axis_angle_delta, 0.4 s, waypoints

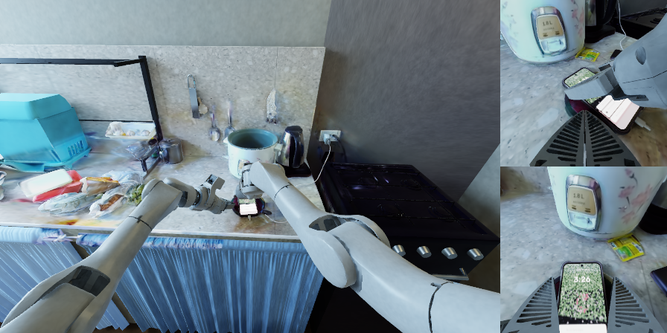R 768 35 25, 67 7 -74, 10 -99 0, 100. L 706 97 19, 58 -47 -67, -63 -78 0, 0. Base. Camera 52 23 626, 85 0 -53, 0 -100 1

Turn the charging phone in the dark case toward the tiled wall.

right position: -0.3 0.7 -0.2; rotation: 0.58 0.55 0.61 0.4; gripper: 9.0
left position: -0.2 0.3 -0.5; rotation: 0.34 0.84 0.41 0.9
base: 0.0 0.0 0.0
